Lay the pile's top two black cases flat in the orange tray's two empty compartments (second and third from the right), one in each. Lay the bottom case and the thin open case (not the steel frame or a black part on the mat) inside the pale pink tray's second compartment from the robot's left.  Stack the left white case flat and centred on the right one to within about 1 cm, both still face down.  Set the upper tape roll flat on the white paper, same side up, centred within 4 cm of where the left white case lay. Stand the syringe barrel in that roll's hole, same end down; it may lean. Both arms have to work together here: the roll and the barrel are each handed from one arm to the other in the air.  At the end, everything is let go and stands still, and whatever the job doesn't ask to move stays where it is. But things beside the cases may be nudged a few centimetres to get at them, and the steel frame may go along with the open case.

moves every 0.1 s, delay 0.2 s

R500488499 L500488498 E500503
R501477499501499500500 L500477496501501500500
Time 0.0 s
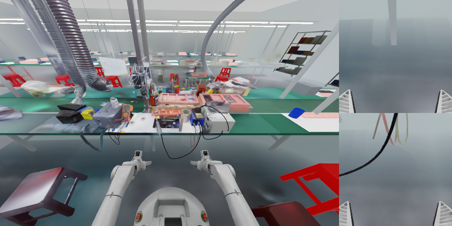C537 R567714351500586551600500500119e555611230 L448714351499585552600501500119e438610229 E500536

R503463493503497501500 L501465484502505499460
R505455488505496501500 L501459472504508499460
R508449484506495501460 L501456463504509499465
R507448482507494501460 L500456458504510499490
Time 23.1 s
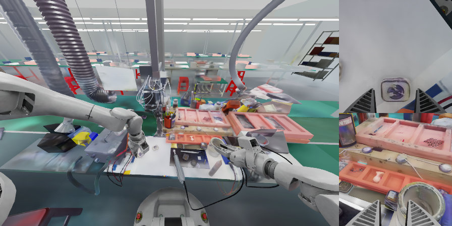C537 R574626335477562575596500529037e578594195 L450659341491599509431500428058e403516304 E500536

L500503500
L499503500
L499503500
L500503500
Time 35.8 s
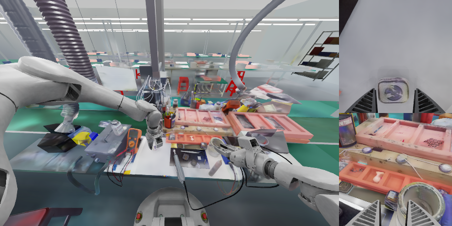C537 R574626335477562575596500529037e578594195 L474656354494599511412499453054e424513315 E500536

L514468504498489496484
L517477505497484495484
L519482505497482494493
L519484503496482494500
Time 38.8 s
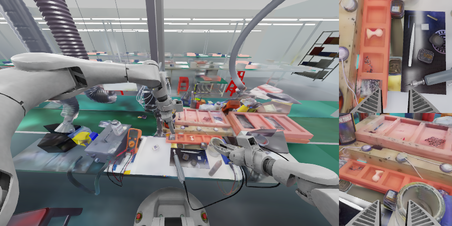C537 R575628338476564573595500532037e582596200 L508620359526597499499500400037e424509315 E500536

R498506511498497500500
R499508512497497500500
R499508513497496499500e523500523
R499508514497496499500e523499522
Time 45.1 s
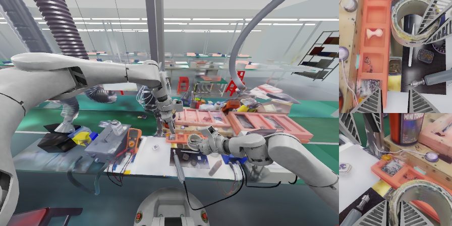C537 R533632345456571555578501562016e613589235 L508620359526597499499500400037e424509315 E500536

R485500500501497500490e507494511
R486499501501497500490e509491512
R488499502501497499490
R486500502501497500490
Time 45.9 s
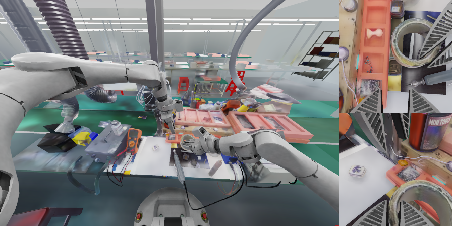C537 R521634343451571551573501569016e615587244 L508620359526597499499500400037e424509315 E500536

R488498503501497500490
R491499502
R492499502501498500490
R493501501e502497509
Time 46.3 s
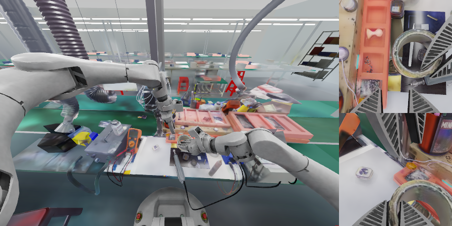C537 R517633344450570550571501571016e615586248 L508620359526597499499500400037e424509315 E500536

R492501500500498499490e502496510
R493498503
R493498503501498500490
R493501500
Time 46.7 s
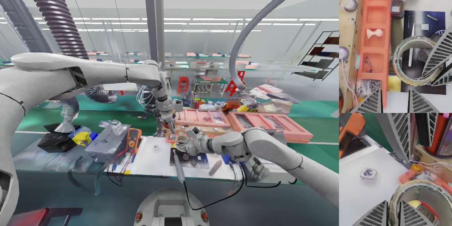C537 R514634344449571549569500572016e615586250 L508620359526597499499500400037e424509315 E500536

R494501500
R494500501e502497507
R496501501500499499490e503495508
R497498503
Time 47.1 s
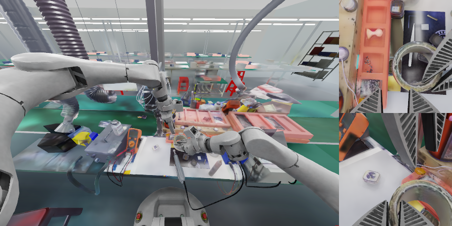C537 R511634343448571548568500573016e614586252 L508620359526597499499500400037e424509315 E500536

R497499503
R496501499500499500490
R496501499e503497503
R497501500
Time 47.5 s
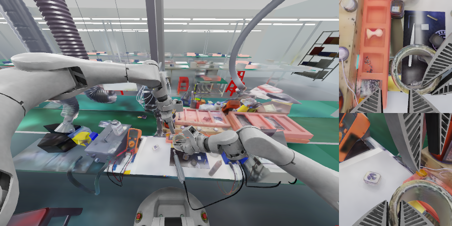C537 R510634343448571548568500574016e615586254 L508620359526597499499500400037e424509315 E500536

R498499503501499500490
R497500501
R497500501
R497500501
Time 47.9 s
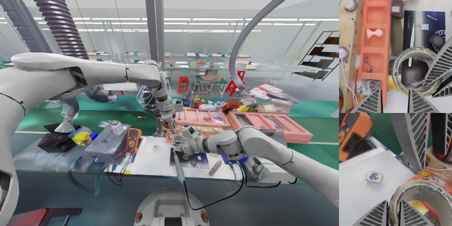C537 R509634343447571547566500575016e615585255 L508620359526597499499500400037e424509315 E500536

R497500501500499500490
R498501501e502497505
R498501501
R498499502
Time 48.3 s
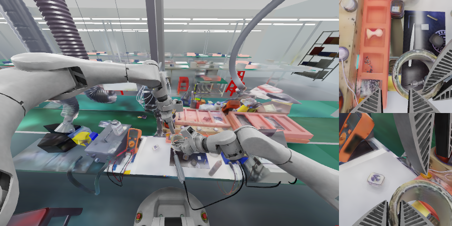C537 R507634343447571547566500575016e615585256 L508620359526597499499500400037e424509315 E500536

R497500501
R497501499
hold
hold
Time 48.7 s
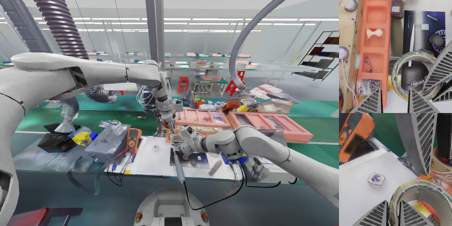C537 R507634343447570547566500575016e615585257 L508620359526597499499500400037e425509315 E500536

hold
L508515500e507509505
L523542499e520527512
L529551495e525533513
L519531493e515521507
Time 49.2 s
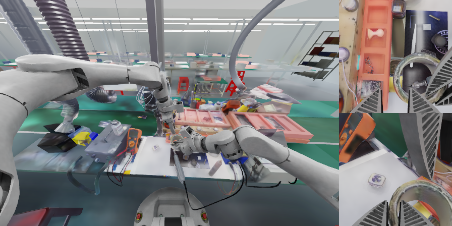C537 R506634343447570547566500575016e614585257 L512627360526597500499501400037e427512316 E500536

L506510497
hold
L500500502
L500500502
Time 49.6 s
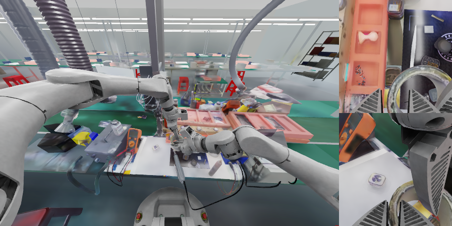C537 R506634343447570547566500575016e614585257 L516635358526597499499499400037e431518319 E500536

L500500502
hold
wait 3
L501500500501500500463
L500500500500500500463
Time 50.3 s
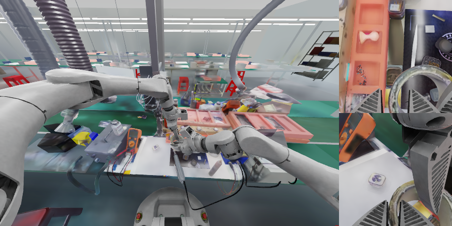C537 R506634343447570547566500575016e614585257 L516635359526597499499500400037e431518319 E500536

L499500499500500500481
L499500499500500500486
L499501499500500500486
L500501499499500500486
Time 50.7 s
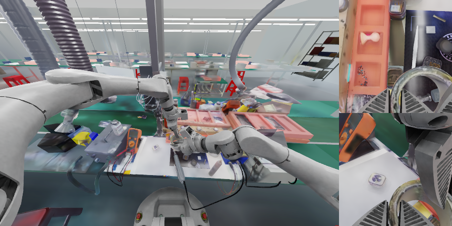C537 R506634343447571547566500575016e614585257 L516634359526597500498501400015e431519319 E500536

hold
hold
hold
hold
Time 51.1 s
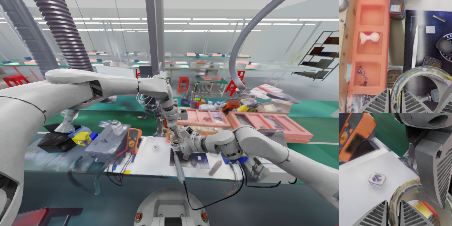C537 R506634343447571547566500575016e614585257 L516635359526597500499500400015e431519319 E500536

R500500501500499500519
R500499501500499500519
R500499502501500500518
hold
hold
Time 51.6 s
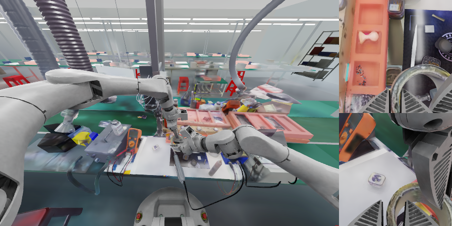C537 R507634343447571547565499576033e615585257 L516635358526597499498500400014e431519319 E500536

R499501498
R499501498
R502491495
R505482493
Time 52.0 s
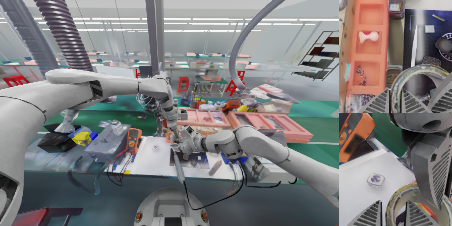C537 R507634344447570547566499576033e615584257 L516635359526597499498500400014e431519319 E500536

R511479493
R513480493
R523480495499500499511
R531480496499500499511e527464489
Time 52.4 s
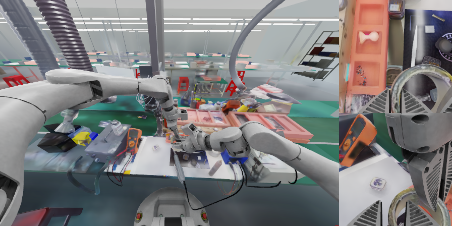C537 R509625341446570547565500576033e619579257 L516635359526597499498500400014e431519319 E500536

R534481495499500499507
R534484492
R534487490497499499500e506493476
R533492487495499500500e497510477
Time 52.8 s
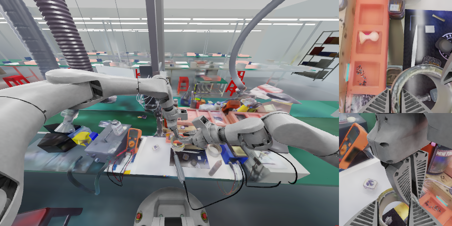C537 R522613343447568550566497575043e627569252 L516635359526597499498500400014e431519319 E500536

R521499491496501500500
R507506494
R502503497
R501502498
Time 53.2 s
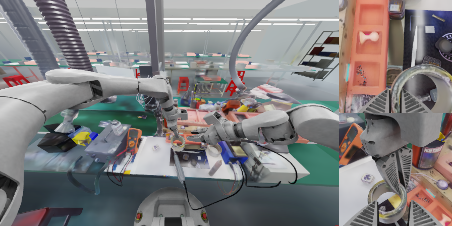C537 R530610341447570547565499576043e628568246 L516635359526597499498500400014e431519319 E500536

R501502499
R500501499
R501501499
hold
hold
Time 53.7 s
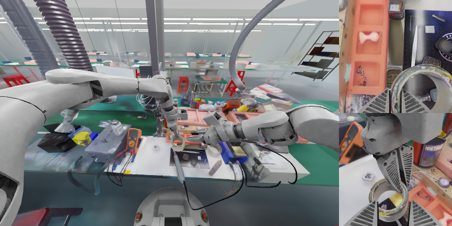C537 R530611340447571546565500576043e628568246 L516635359526597499498500400014e431519319 E500536

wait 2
L494501499
L488502498500499500490
L484504498
L483505497
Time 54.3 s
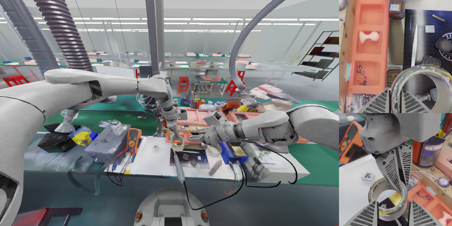C537 R531610340447571546565500576043e628568246 L515635359526596500499500400014e430519318 E500536

L483506496500499501490
L483505497
L482506497
L488504498
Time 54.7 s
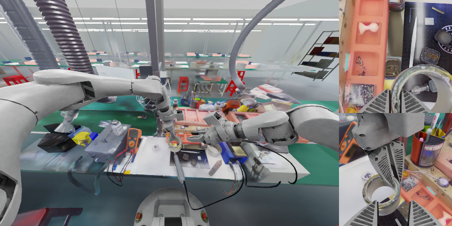C537 R531610340447571546566500576043e628568246 L509636357526597500500500400014e425519317 E500536

L489503500501499500490
L486504499
L483505498e489497495
L483507497500499501490e490497495
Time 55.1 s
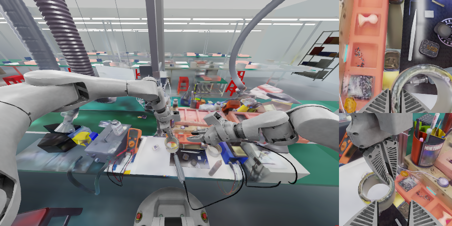C537 R531610340447571547566500576043e628568246 L505636357526596501501500400014e421519315 E500536

L485503498
L484504496500499500490
L483505496
L488504499
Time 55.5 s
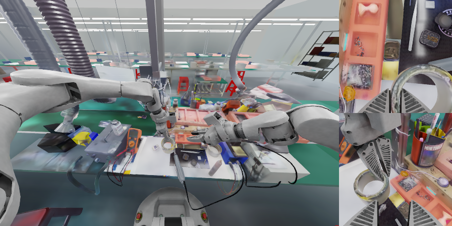C537 R531610340447571547566500576043e628568246 L499638356526597501502500400013e417518313 E500536

L489503499500499501490
L487504498
L483505497500499501490
L482505498
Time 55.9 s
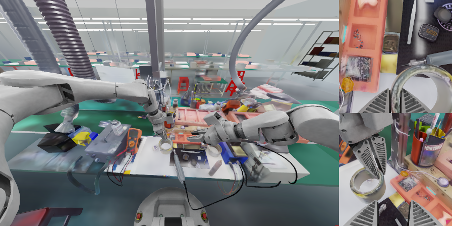C537 R531610340447571547566500576043e628568246 L494639355526597501504500400013e413518311 E500536

L483504498500499500490
L483504498
L483505497
L489504498501499500490
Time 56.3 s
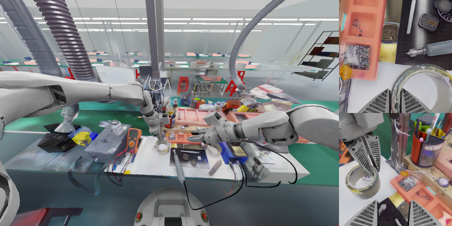C537 R531610340447571547566500576043e628568246 L488641355526597501505500400013e409518309 E500536

L489503498
L486504497
L484506496499499501490
L484505497
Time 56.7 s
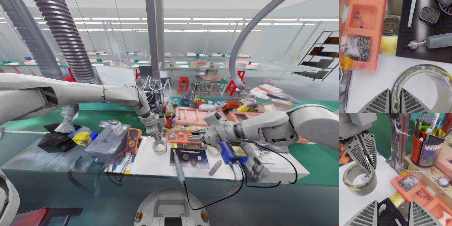C537 R531610340447571547566500576043e628568246 L484642354526596502506500400013e406518306 E500536

L484504498
L483504497501499500490
L484504497
L488504498
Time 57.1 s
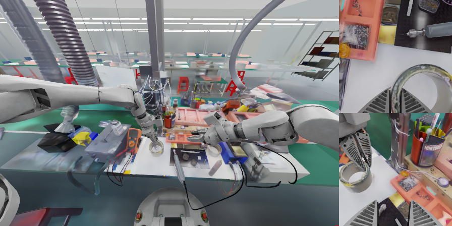C537 R531610340447571547566500576043e628568246 L478643353526597502507500400013e402519304 E500536

L489503499
L487504497500499501490
L484505497
L483505497
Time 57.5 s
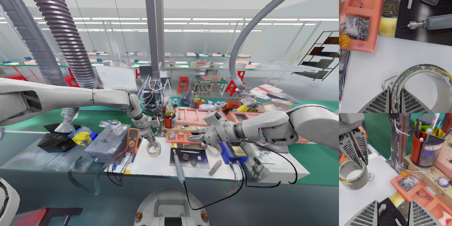C537 R531610340447571547566500576043e628568246 L474644352526597502509500400013e399519301 E500536

L483504497
L484504497500499500490
L484504497
L489504497
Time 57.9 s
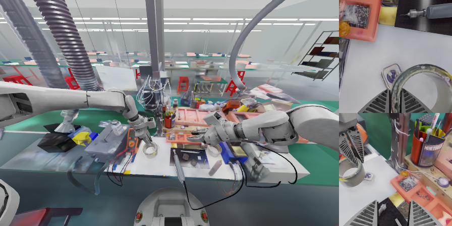C537 R531610340447571547566500576043e628568246 L468645352526597503510500400013e396519298 E500536

L490504498
L487505497500499500490
L484506497
L484506497
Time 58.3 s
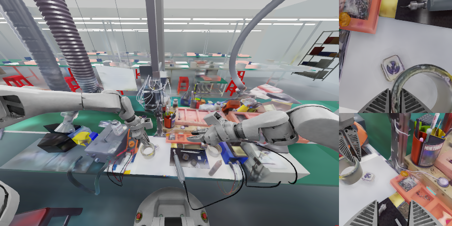C537 R531610340447571547566500576043e628568246 L463646351526597503511500401013e394519295 E500536

L485506496
L484506497500499501490
L489510498
L494514499
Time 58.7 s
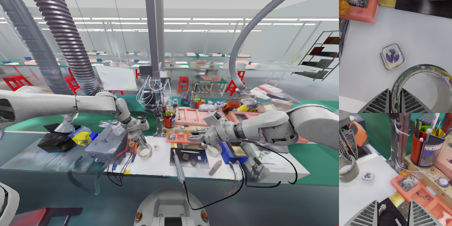C537 R531610340447571547566500576043e628568246 L458648350526597503512500401013e392520293 E500536

L497517498
L498516497
L498514498
L498511498
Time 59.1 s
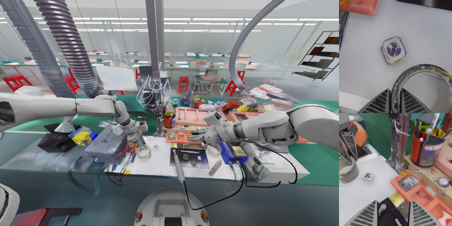C537 R531610340447571547566500576043e628568246 L457652350526597504512500401013e392522292 E500536

L498509498
L498507497500500500523
L497506497500500500523
L497505497499500501521
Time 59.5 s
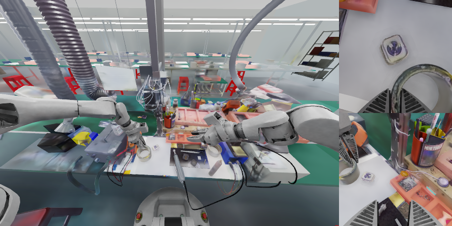C537 R531610340447571547566500576043e628568246 L457654351526596504512501401015e392523293 E500536

L498504497
L498504497
L497503497
L498503498
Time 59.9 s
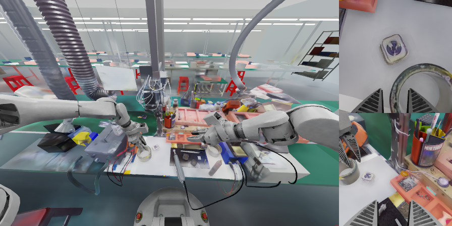C537 R531610340447571547566500576043e628568246 L457655350526597503512500401035e392523293 E500536

L498492499
L498481499
L499473501
L500472503501500499500
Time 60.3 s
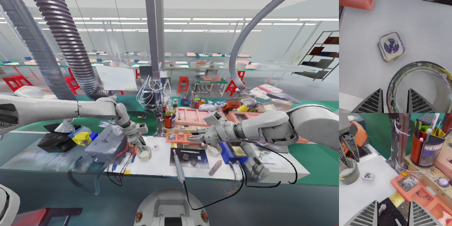C537 R531610340447571547566500576043e628568246 L456653349525597502512499401035e391522292 E500536

L508469497502503494500
L514468491502505490500
L519466487502506487530
L521466486502506485530
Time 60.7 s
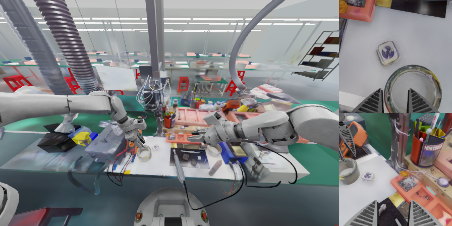C537 R531610340447571547566500576043e628568246 L459642346532595502509499400035e388519286 E500536

L522466485502506485517
L522466484501507485500
L515477490501504490500
L506490499501501496500
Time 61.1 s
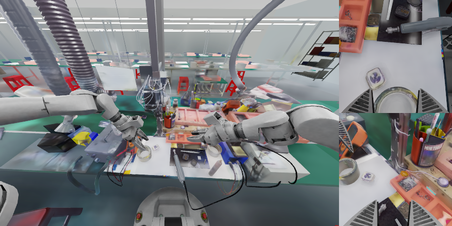C537 R531610340447571547566500576043e628568246 L467630339550587499499499400064e383518276 E500536

L503496501
L503496501
L503496501
L503496501
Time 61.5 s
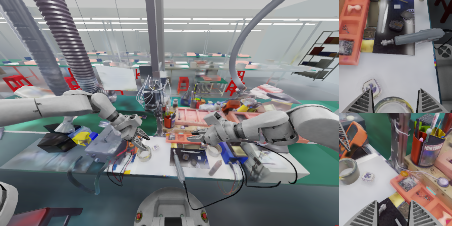C537 R531610340447571547566500576043e628568246 L467628338552585499499500400064e382518274 E500536

L502497501
L501498500
hold
hold
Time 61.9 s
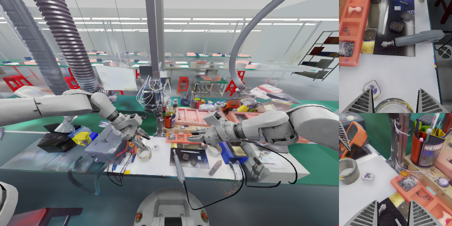C537 R531610340447571547566500576043e628568245 L468627339553585499498500400064e382518274 E500536

hold
R499499500e500501498
R497497498501499503500e499504493
R495493497501499506500e497508484
R492492493500500509500e496510476
R496489492501501510500e495510470
R502490489501501510500e494509461
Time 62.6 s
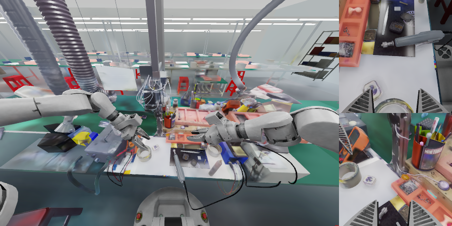C537 R530608340442566547565503576043e627570240 L468627338553585499498500400064e382518273 E500536

R510493485501501509500e493506454
R520496482501502507500e492501448
R528501477500502504500e491494444
R536507471499502500500e491487443
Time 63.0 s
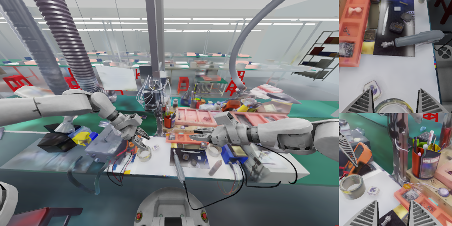C537 R535602337437558551566506575043e624571224 L468627338553585499498500400064e382518273 E500536

R542511466498501497500e490479443
R545516460496501494500e490473445
R546518456494500492500e490468450
R544518453493498490500e490465456
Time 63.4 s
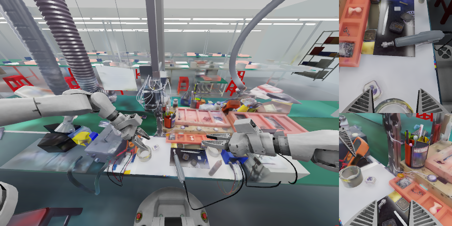C538 R553605326441561552568504573043e621564203 L468627338553585499498500400064e382518273 E500536

R540517454493498490500e491464463
R532514458493498491500e491468470
R524511466494498493500e493474479
R513506478496498495500e496484488
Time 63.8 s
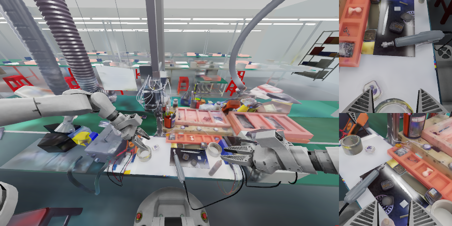C538 R570611309449573545567500574043e618553189 L468627338553585499498500400064e382518273 E500536

R504502490e498493494
R499500497
hold
hold
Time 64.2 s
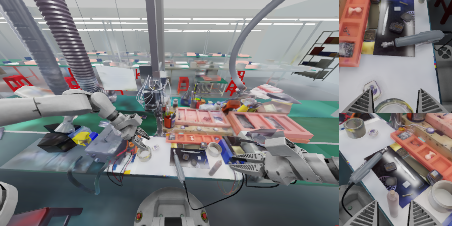C538 R574612304452577542566500575043e617548185 L468627338553585499498500400064e382518273 E500536

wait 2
R498506501
R496512502
R495514504
R495513505
R497510505
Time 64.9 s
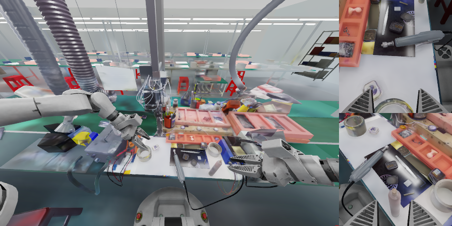C538 R572616304452577541566501575043e617549186 L468627338553585499498500400064e382518273 E500536

R497510505
R496511506
R495512506
R495512507
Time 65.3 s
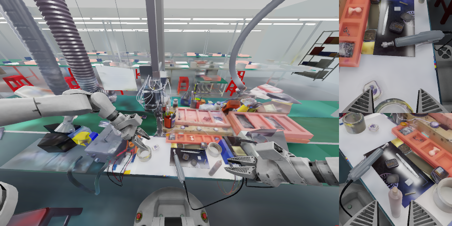C538 R571621305452577541566501575043e617549187 L468627338553585499498500400064e382518273 E500536

R497507506
R497506507
R495509508
R494511509
